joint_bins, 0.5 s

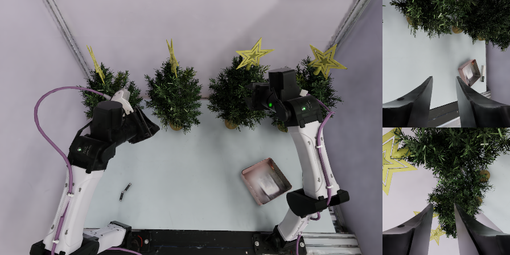R joints 18 104 136 -70 9 103, 434 -158 413, 78 9 -61, -62 4 -78, 36. L joints -17 75 101 -60 7 -36, 299 176 386, 76 -36 -54, 0 -83 55, 37. Camera -82 33 980, 55 2 -84, 2 -100 -1

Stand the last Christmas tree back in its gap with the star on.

128 127 126 129 128 128 108 128 128 128 128 128 128 107
